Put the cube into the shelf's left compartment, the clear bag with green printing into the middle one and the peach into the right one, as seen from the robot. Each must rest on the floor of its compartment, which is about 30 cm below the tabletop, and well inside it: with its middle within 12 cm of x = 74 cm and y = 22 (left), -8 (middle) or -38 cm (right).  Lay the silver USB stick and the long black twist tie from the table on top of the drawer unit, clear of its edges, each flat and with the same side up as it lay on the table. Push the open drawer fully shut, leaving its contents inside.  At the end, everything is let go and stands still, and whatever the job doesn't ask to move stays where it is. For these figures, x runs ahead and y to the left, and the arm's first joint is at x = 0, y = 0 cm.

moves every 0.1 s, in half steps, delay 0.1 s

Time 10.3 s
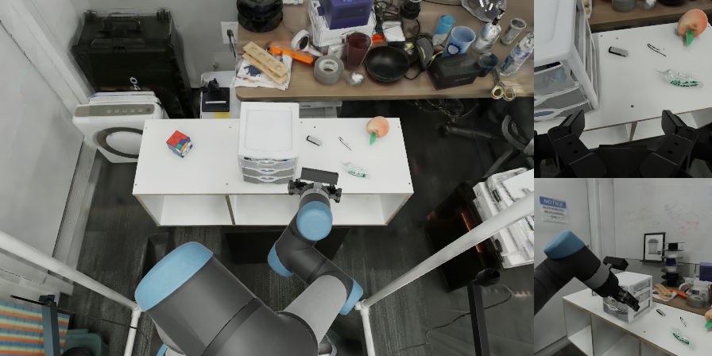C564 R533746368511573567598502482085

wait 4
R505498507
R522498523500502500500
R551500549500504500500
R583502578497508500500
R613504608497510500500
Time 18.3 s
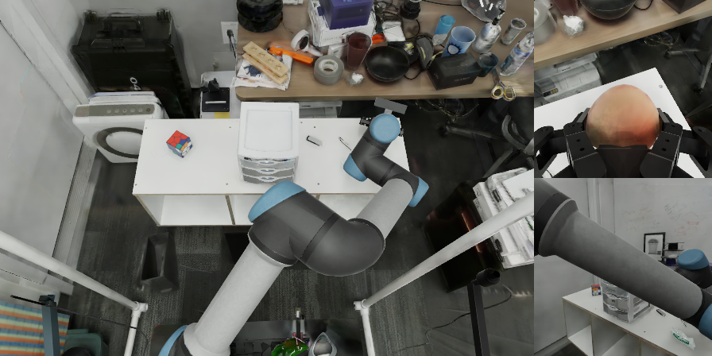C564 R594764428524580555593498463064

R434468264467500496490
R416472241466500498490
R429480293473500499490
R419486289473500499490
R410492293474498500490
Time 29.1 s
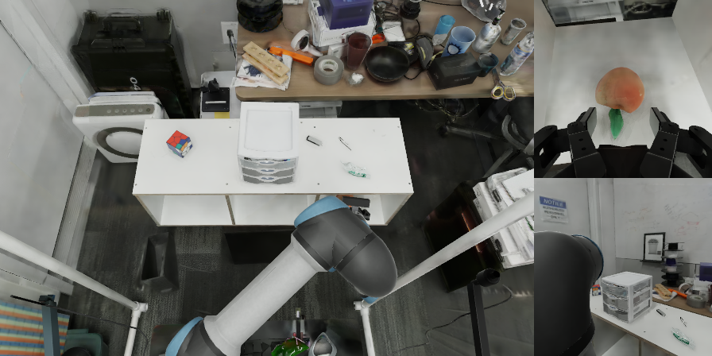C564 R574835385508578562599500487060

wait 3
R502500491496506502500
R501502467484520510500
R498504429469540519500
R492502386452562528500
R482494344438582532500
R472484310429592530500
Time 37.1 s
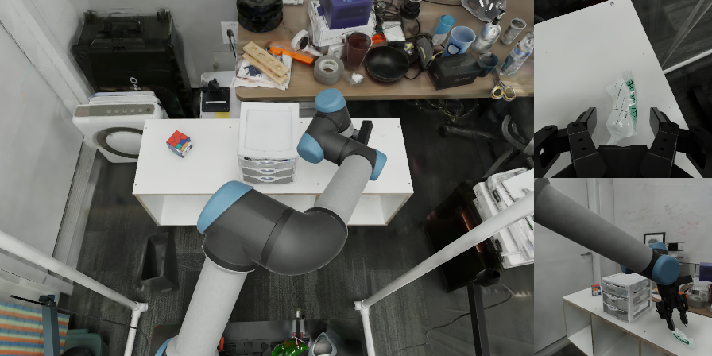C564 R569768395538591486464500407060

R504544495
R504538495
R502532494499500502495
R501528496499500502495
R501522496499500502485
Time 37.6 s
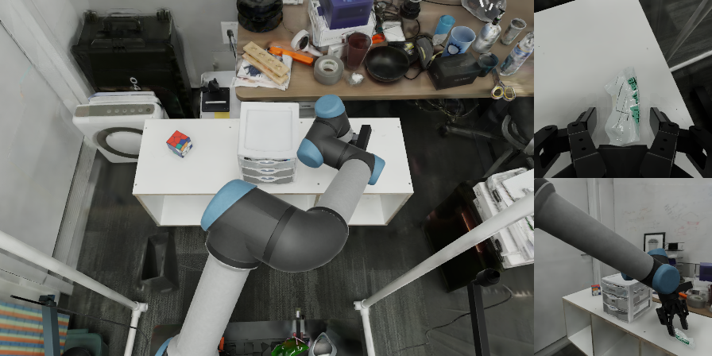C564 R569773395538591486465500406060

R501516496499500502485
R501512496500500500479
R501510496500500500480
R501508496500500500474
R501506496499500502475
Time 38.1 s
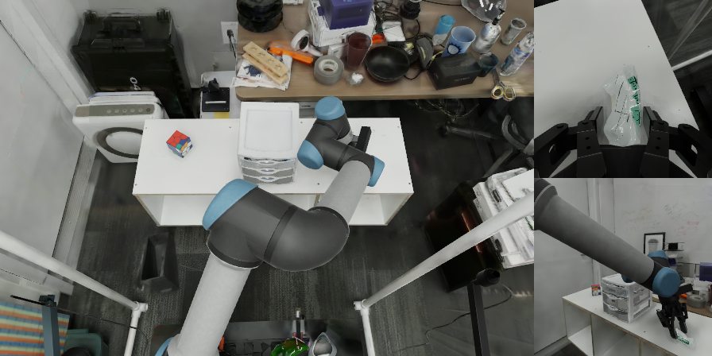C564 R570775395538591486465500406041

R501504496499500502463
R500504497499500502465
R500502497500500500469
R498500499500500500469
R500488500500500500469
R500476500
R500464500
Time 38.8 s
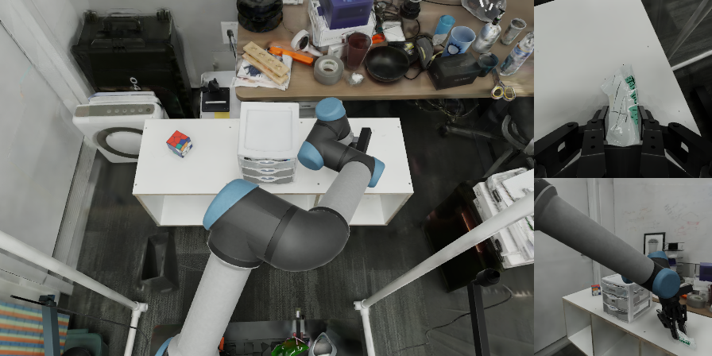C564 R570775394538591486465500406030

R500454500
R500444503
R502450504
R502458507
R502468507
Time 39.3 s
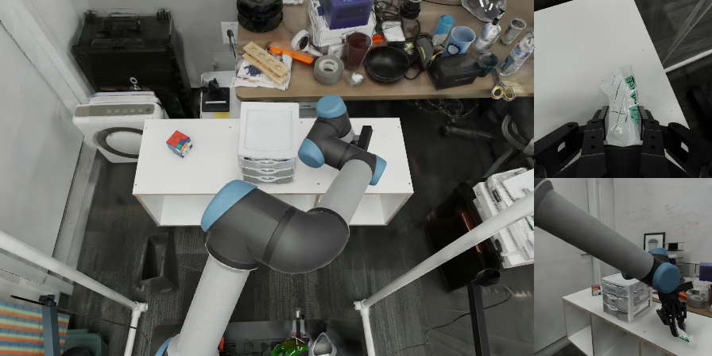C564 R569772393537592485465499406030

R504474508
R504476508
R504478508
R502480507
R502484504
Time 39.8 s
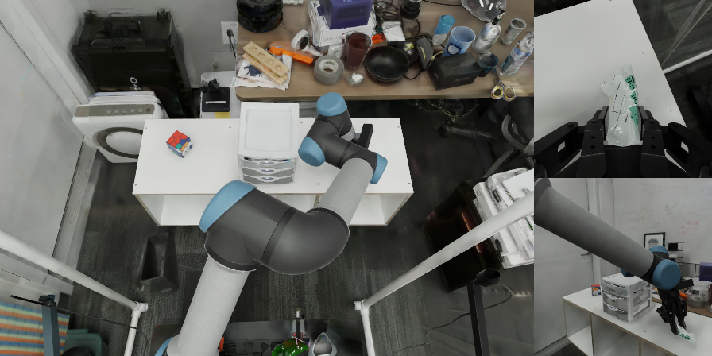C564 R570770394537592485465499406030

R500490503
hold
hold
R500504500
R498506499
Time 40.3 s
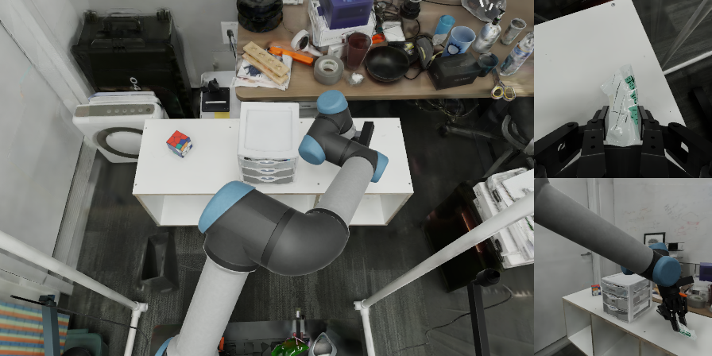C564 R570768394538591486465500406030

R498506499
R498506499
R498506499
R498506499
R498506499
R498506499
R497506495
R488506483500492500490
R477508465502482501490
R460506442502470501490
R443502418504460501490
R428500392506450499490
R414498371507444498490
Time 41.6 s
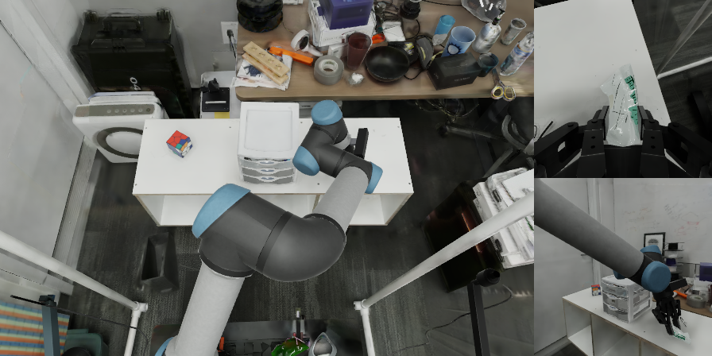C564 R565770388539592491475501403030

R402496354507438495490
R394492345506438492490
R393490343508440491490
R398488350506444489490
R411488368505454491490
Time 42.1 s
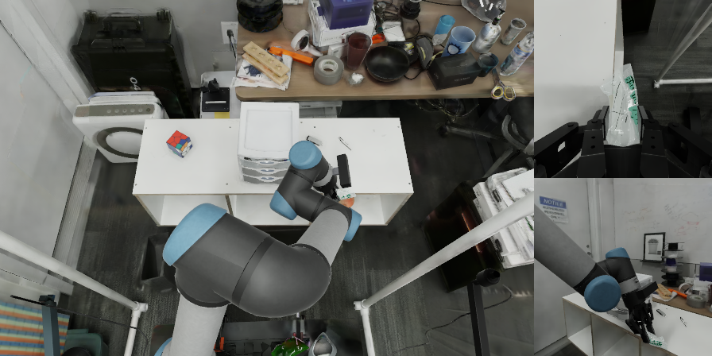C564 R551770367541591506506504400030

R433488399503464493490
R456490433502478494490
R475492461501486496490
R488492480501494498490
R495494491
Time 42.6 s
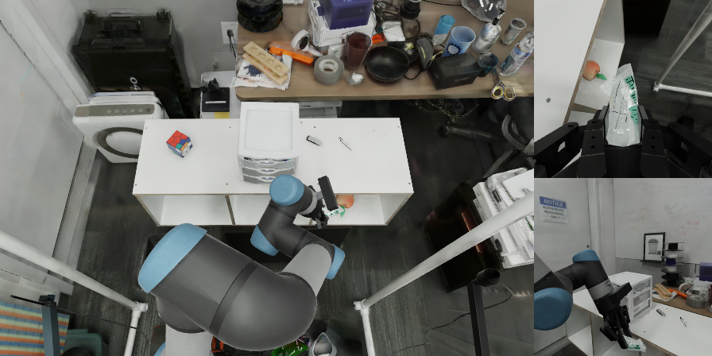C564 R541769353543589514523505403030

R498494496
R500494497
R501494498
R503496500
hold
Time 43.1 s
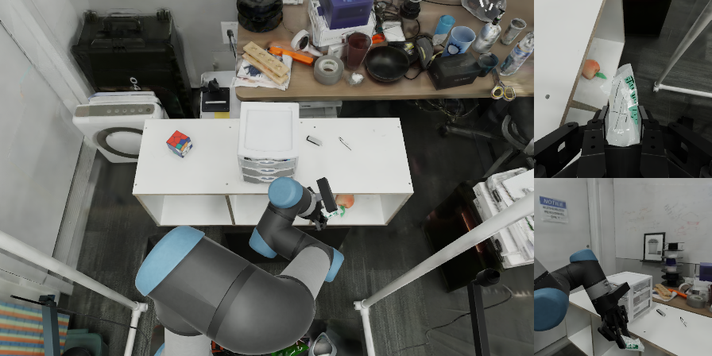C564 R540769353543589515524505403030

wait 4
R493510505498496499490
R479536514497488497490
R457576524494476495490
R428622532488464493490
R398666533485450490490
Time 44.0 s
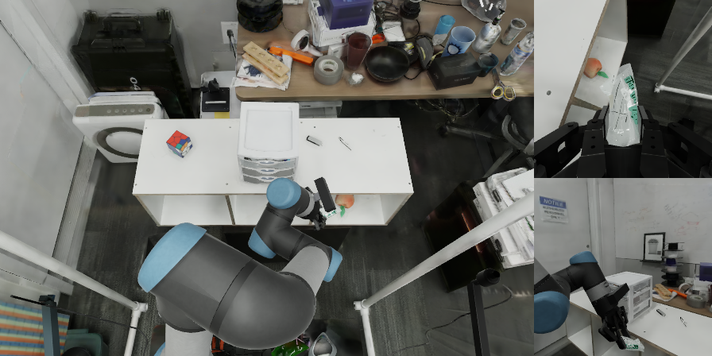C564 R539772354543589516528504404030

R370700526482440488490
R347722510479432485490
R376676500484446487490
R369676484483446486490
R370668467484446487490
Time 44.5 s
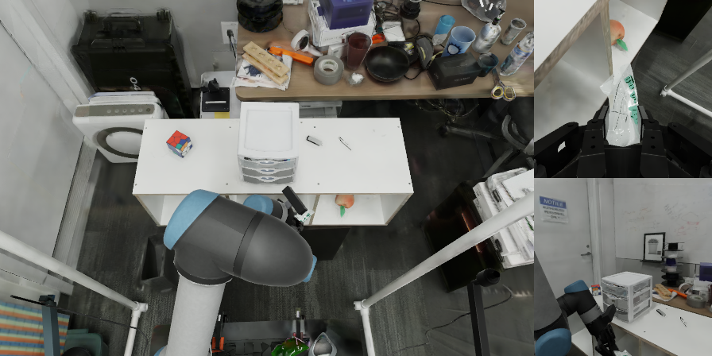C564 R521799358543588521554494416030

R369664455484446487490
R380648448484450487490
R404616453488462490490
R437578464491474492490
R462548474494484495490
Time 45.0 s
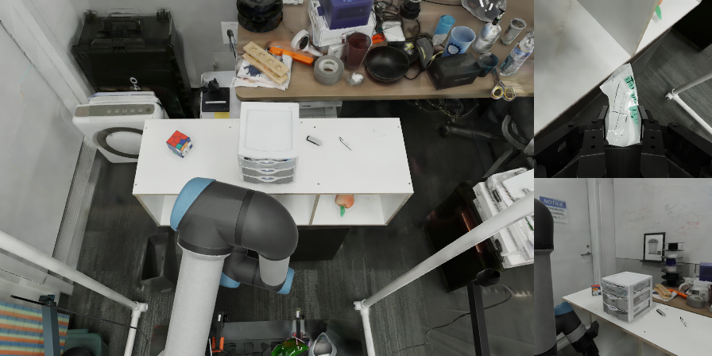C564 R504820353542587526573485433030

R480528484497492497490
R489516488
R494510492
R495506493
R497506495
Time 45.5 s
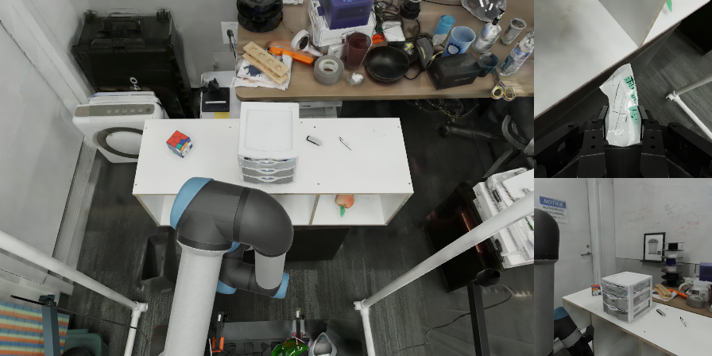C564 R501825351542586527576483437030

R498504496
hold
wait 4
R501504511500496503490
R500522538499484507490
R499544577501468514490
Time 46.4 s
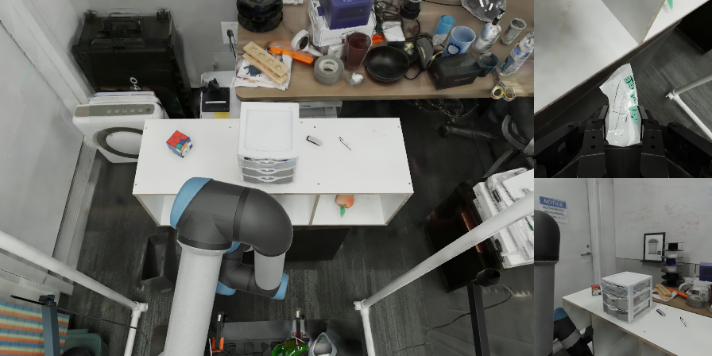C564 R500825351542587527576482438030

R501566622505448519490
R505582659510432523490
R510586681515418523490
R518580687522412520490
R523568678527412514490
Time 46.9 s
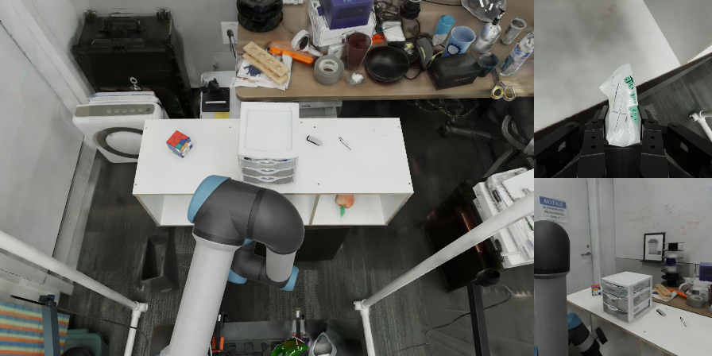C564 R500835369524589538591492460030

R524552654528422510490
R522536616525438505490
R518520576519460502490
R512512546512476502490
R508506525507488501490
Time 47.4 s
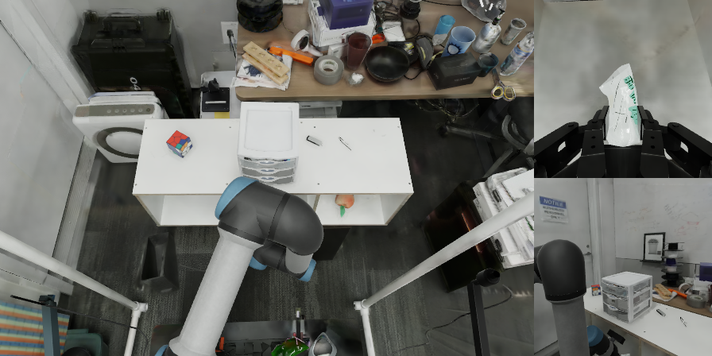C564 R503843389503584554600500496030

R504502514504494501490
R504500508
R503500505
R502500504
hold
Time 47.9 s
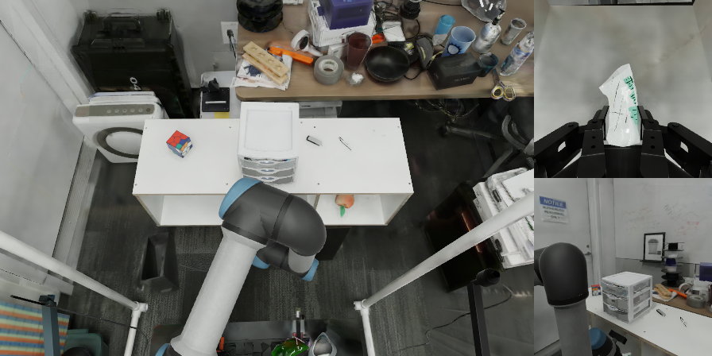C564 R503843391500583556600500500030

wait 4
R500510503
R501522506
R499526507
R499528507
R498526506
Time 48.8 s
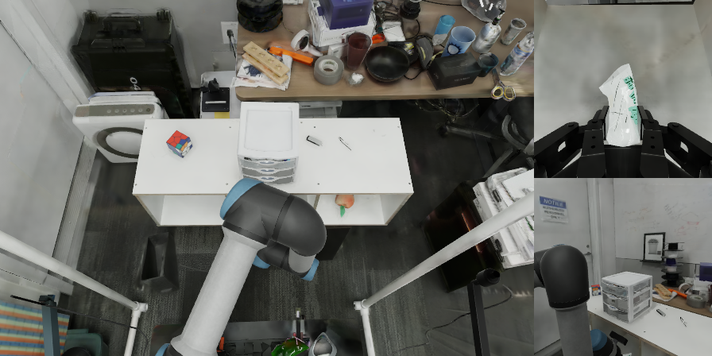C564 R504845392500583556600500500030

R498520506498500499522
R497514503498500499522
R499508502498500499522
R497506500500500500522
R497504500500500500518
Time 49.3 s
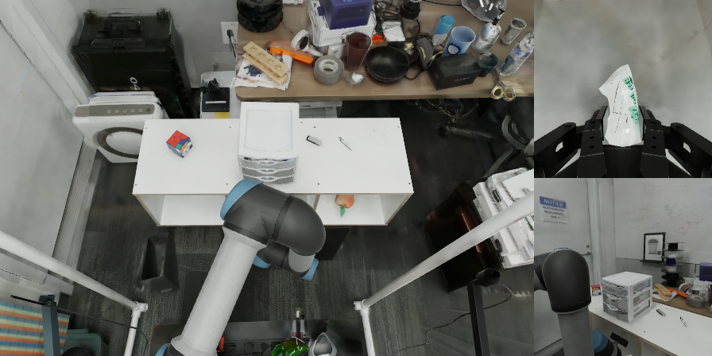C564 R504848393500583556600500499042

R498502499
R498492490
R498482483
R497474475
R500466472
